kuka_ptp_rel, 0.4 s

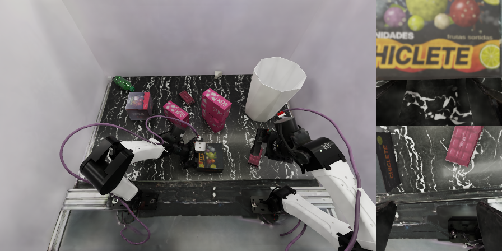R joints 25 51 58 -68 7 33, 169 -229 198, 50 9 -86, -12 -98 -17, 92. L joints -39 90 36 0 42 39, 194 37 35, -6 -79 -61, -100 3 6, 70. Camera -103 45 850, 51 4 -86, 3 -100 -2

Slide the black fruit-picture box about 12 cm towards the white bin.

L: PTP_REL {A1 -0.84, A2 0.72, A3 0.52, A4 0.86, A5 -0.51, A6 -1.06}
L: GRIP(69.5)
